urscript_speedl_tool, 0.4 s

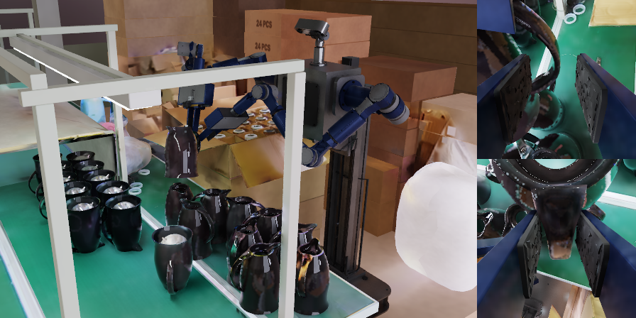R -179 534 1812, -10 92 -38, -75 18 64, 24. L -127 567 1804, -65 66 38, 64 21 74, 31. Camera 946, 0 34 94, 100 0 0

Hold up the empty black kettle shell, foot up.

speedl(in_tool([0.000, 0.000, 0.000, 0.00, 0.00, 0.00]), a=5) # right
rq_move(255) # right
speedl(in_tool([0.000, 0.008, 0.096, 0.02, 0.01, -0.03]), a=5) # left
rq_move(165) # left
